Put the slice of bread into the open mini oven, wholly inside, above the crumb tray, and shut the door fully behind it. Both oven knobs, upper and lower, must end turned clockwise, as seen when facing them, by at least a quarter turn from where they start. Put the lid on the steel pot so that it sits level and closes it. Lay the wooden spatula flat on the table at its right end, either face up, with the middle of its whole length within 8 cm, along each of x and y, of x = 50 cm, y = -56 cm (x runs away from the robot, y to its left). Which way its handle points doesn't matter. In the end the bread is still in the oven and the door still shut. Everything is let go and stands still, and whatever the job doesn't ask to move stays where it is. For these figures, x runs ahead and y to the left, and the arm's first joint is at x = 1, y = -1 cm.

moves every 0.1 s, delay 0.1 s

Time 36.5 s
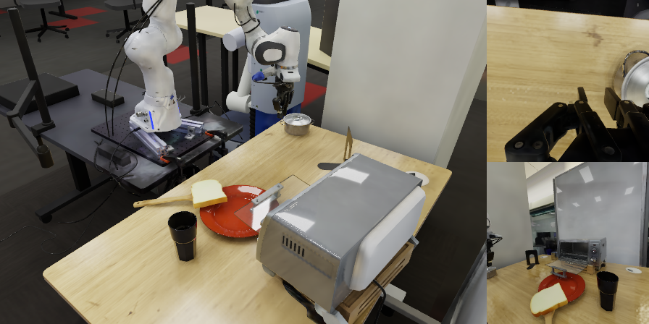C534 R532676596497600502554500584028e456526585

R426495434498488495506
R427494434497488495506
R428493434497487495506
R429493432496487495500
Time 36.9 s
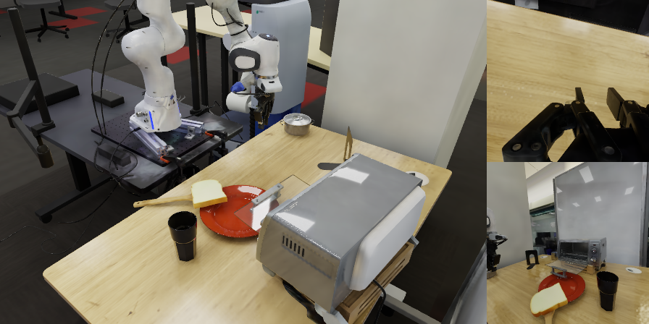C534 R512678577498600503543498590034e445521585

R430493431496487495500
R431494431496488495500
R431495431496488495500
R432495432496488496500
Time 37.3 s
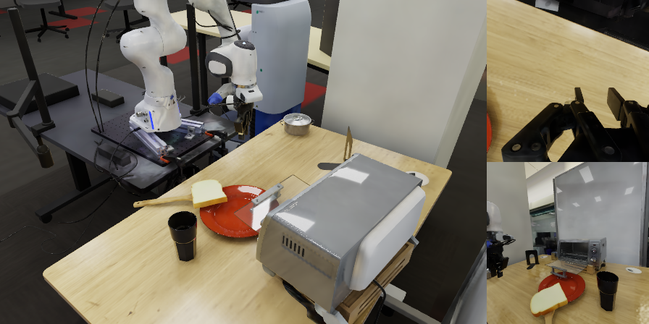C534 R492678557499600504531497595035e438519585

R432496432496487496500
R433496433496487496500
R433496433496488496506
R434497434496488496506
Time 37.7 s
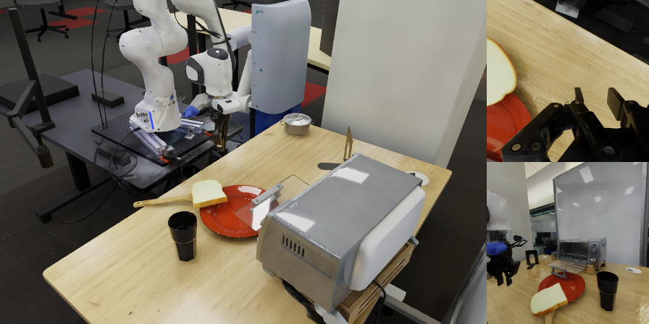C534 R473679537500600504518496598037e433518581

R435498434496488497505
R436500434496488497500
R438501432496488498500
R438503430497488498500
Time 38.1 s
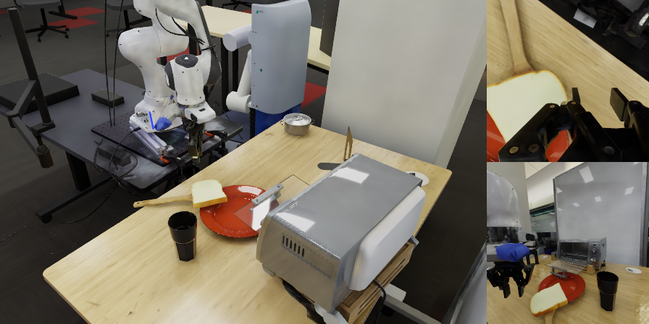C534 R453678519503600502506498600042e429519575

R444504436498489499500
R449505444499490499500
R461505457499492500500
R471504466499494500500
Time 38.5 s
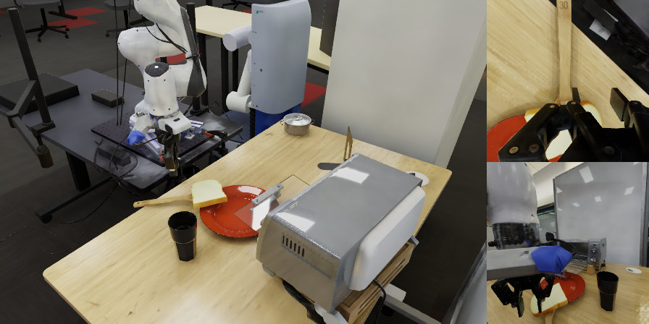C534 R438679502504600501495499600042e427521568

R483502479499497500500
R491501488
R495499493
R496498496
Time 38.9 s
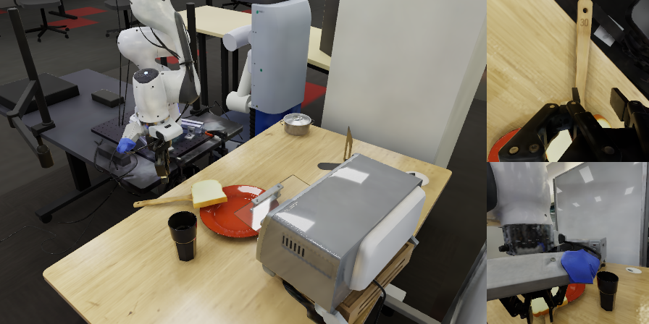C534 R435680498503600502492499600042e427523563

R496497496
R496497497
R496497497
R496497498
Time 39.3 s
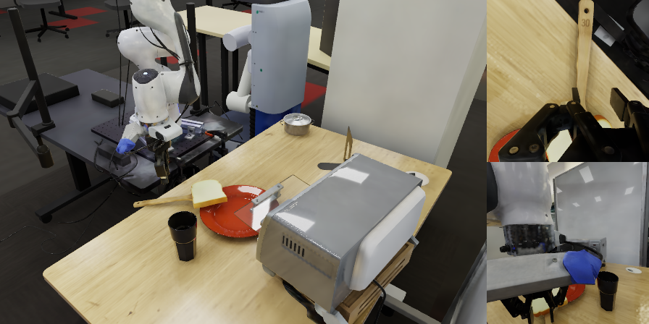C534 R434680497503600501492499600042e427523563

R498498499
R499498499
hold
R501498500
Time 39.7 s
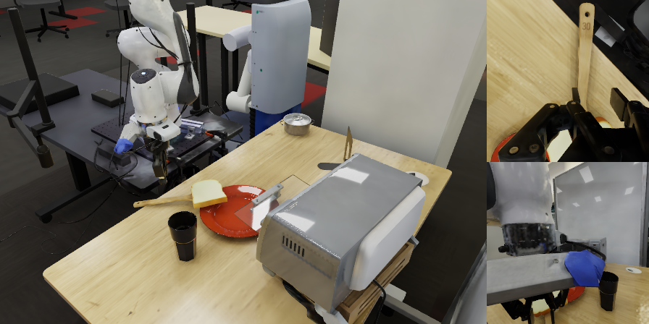C534 R433680496503600501492499600042e427523563

R501498500
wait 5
R500501502
R499501502
R499501502
R499501502
hold
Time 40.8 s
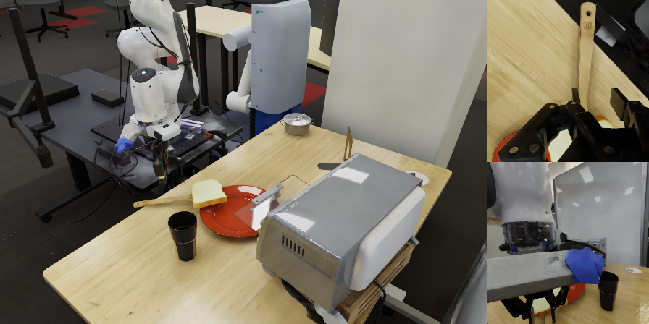C534 R433679496504600501492500600042e427523564

hold
hold
hold
hold
R499508499
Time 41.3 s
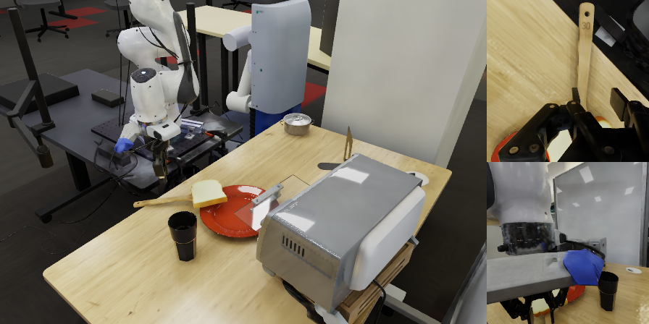C534 R433680497503600501492500600042e427523563

R498517498
R496534497500501500500
R495551496501502500500
R494557495
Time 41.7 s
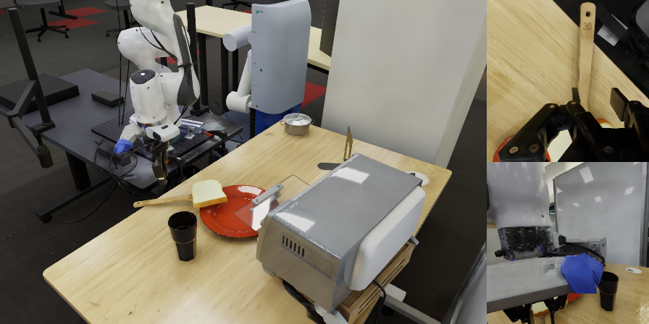C534 R433684497504600499494502600042e428525559

R495557493
R499549491
R502541490
R504532490
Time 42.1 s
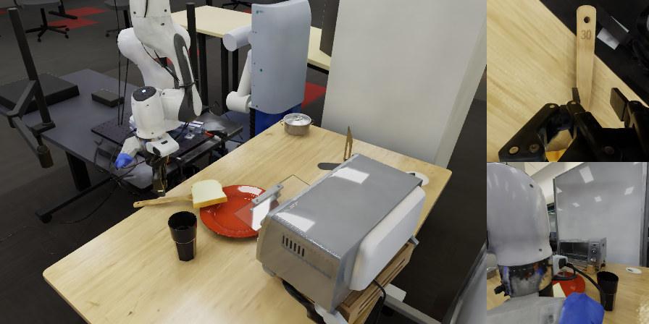C534 R430696498503600500495500600042e429532548

R505525491
R505521491
R504519492
R504515493
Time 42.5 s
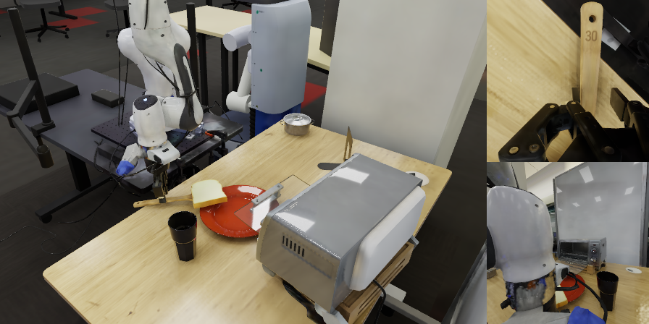C534 R431701497503600500495500600042e429536543

R504513494
R504511494
R504510494
R504509494
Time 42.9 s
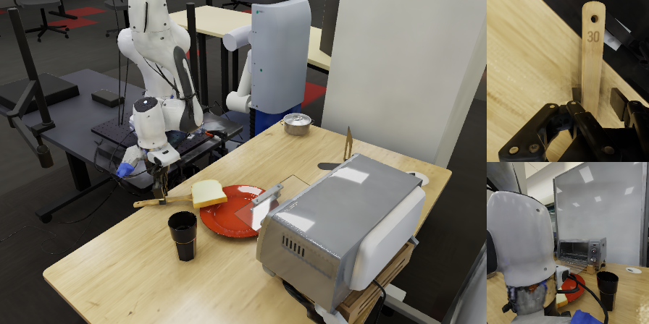C534 R430701497503600500495500600042e429537542

R504509494
R503509495
R502507497
R501504499
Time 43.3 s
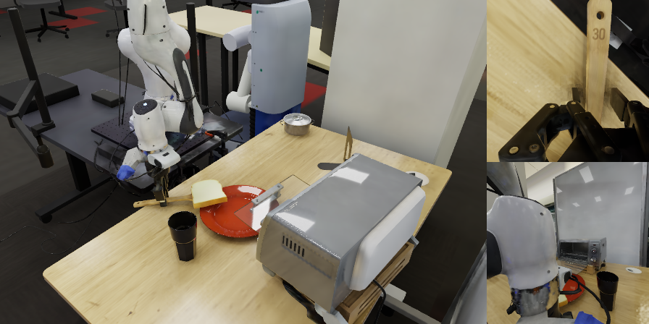C534 R431703496504600501495500600042e428538540

hold
hold
R501498500
R500498500
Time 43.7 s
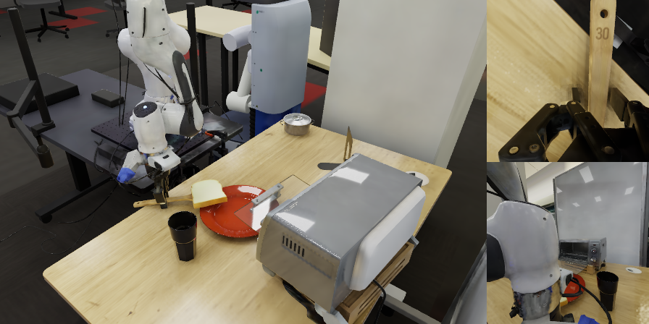C534 R432704495504600500494500600042e428539539

R500498501
R500498501
R500498501
R500498501
R500498501
R500498501
R500498501
R500498501
R500498501
R500498501
R500498501
R500498501
R500499502
R500499503
R500500503
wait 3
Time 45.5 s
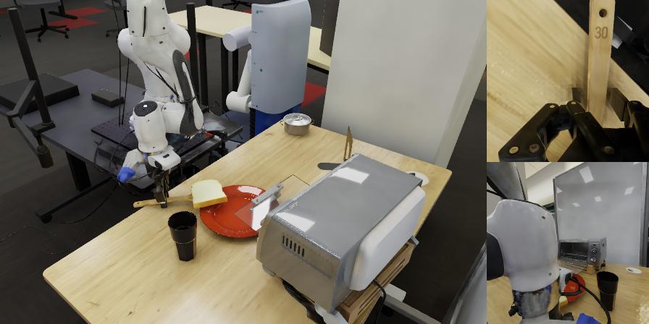C534 R432704496504600501494500600042e428539540

hold
hold
R500500499500501501460
R500500499500501501460
R500500499500501500461
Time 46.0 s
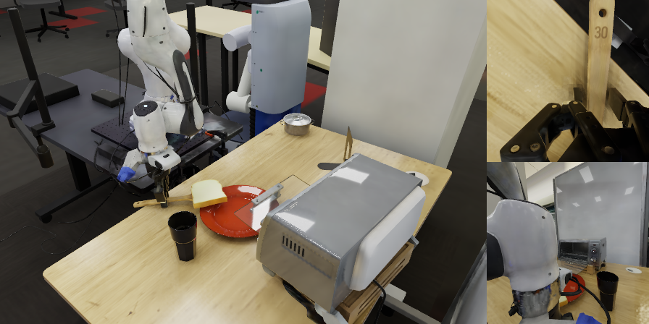C534 R431704496504600501494500600029e428539540

R500500500500501500471
R499500499500501500479
R499500499500501500479
R499500499500501500479
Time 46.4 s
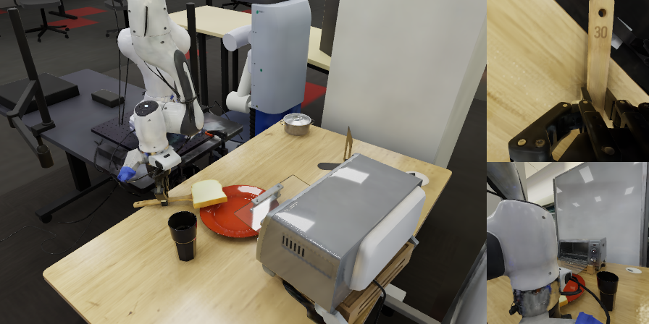C534 R432704496503600501494500600021e429539540

hold
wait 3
R500495500
R501490500
R503479500
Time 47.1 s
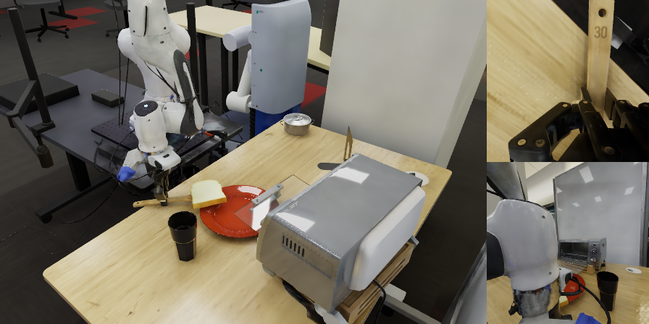C534 R431703495503600500495500600021e429538541

R505470503
R509460506
R511453508
R517451510501500500490
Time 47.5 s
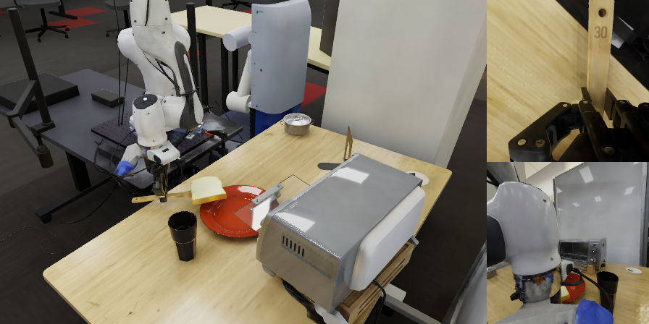C534 R432695494503600499496501600021e430533548

R521453512501502500490
R531461515501507500490
R540470517501511500490
R550480518501516500490
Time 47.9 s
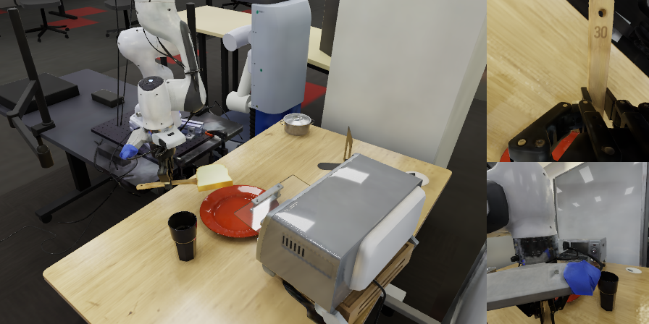C534 R441683495503600499503501600021e432526559

R557488518501519500490
R560493518501520501490
R560495517500521501490
R560495515500522501490
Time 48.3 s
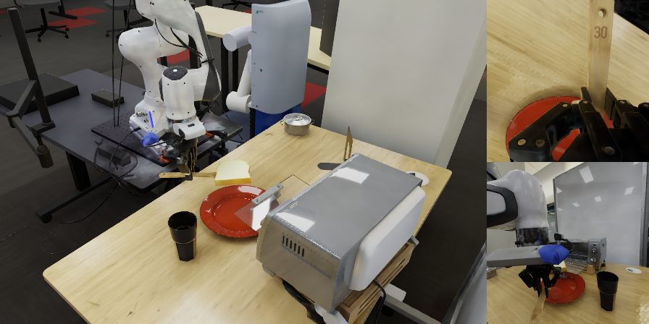C534 R459680500504600498523502597021e435523566

R560494511500522501490
R561494508500522501490
R562494507500523502490
R562496506500523502490
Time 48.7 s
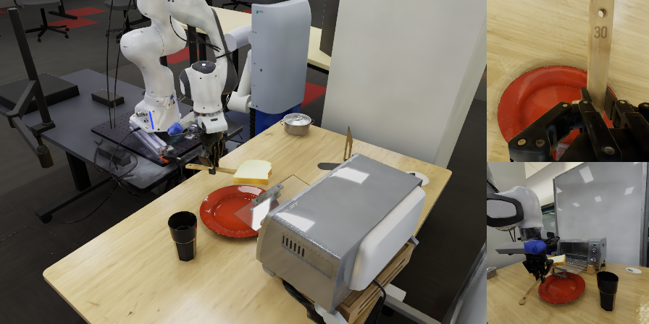C534 R478677506504600496546502589021e441524569

R562498505500523503490
R555501503500520503490
R549503501500517503490
R536506498500513504490
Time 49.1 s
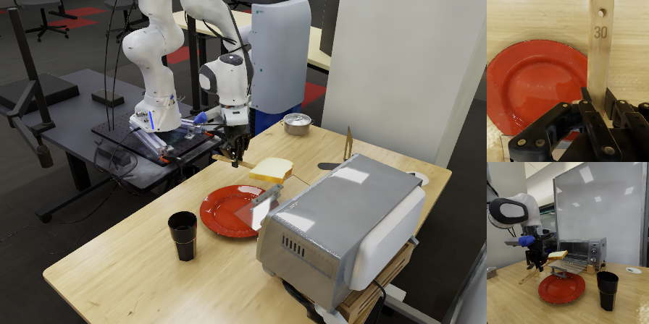C534 R496674510504600495565502576021e445524572

R527507496500510504490
R515508494500506504490
R507508493501502504490
R502507494501500504490
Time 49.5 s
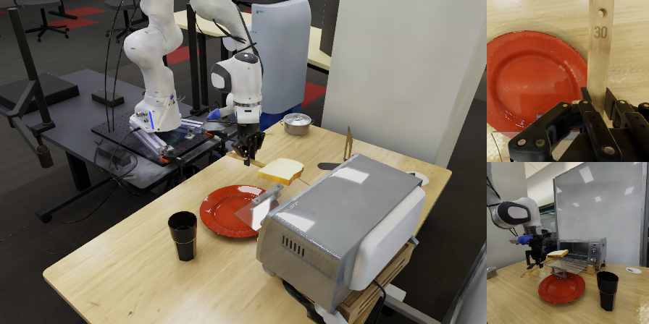C534 R503674510503600495571502570021e449525572

R500507494500499503490
R501506495500499503490
R501506495500499503490
R501506496
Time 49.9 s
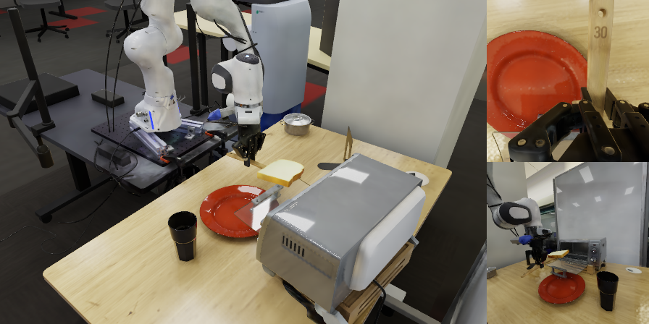C534 R503675510502600495571502570021e450526572

R501505497
R501503498
hold
hold
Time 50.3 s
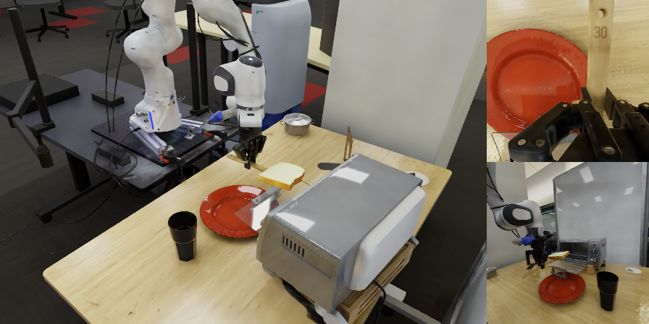C534 R503676509500600495571504570021e451527571

hold
R499498501
R499498502
R499498502
R499498502
R499498502
R499498502
R499499502
R499498502
R499499502
R499499502
R499499502
R499499502
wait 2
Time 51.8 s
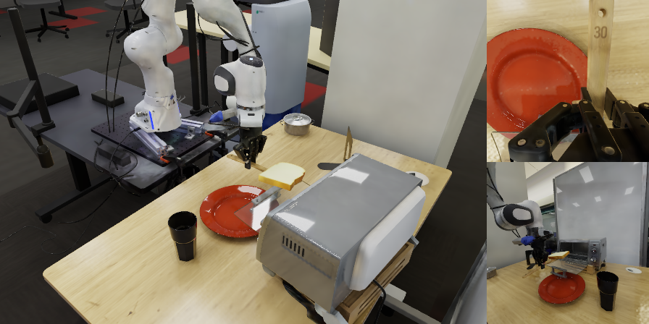C534 R503676509500600495571504570021e451527571

hold
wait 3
R506501493
R512501486
R524502473499500501490
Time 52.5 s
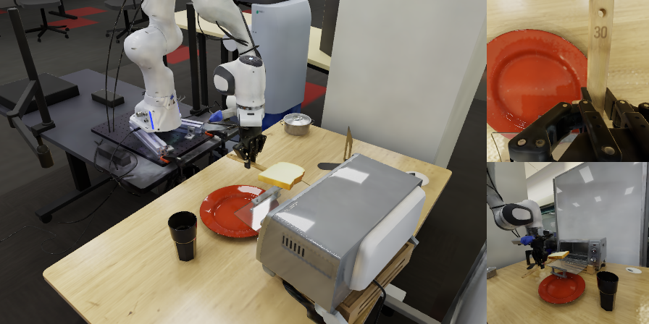C534 R503676509500600495571504570021e451527571

R534504461
R541508452
R544513447499500503490
R545517446499500503490
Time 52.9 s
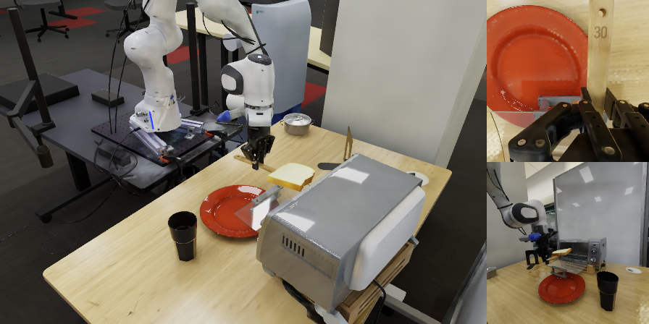C534 R512673500500600493571505571021e455530569

R547519446499500503490
R547519446499500503490
R548519447
R548519447499500502490
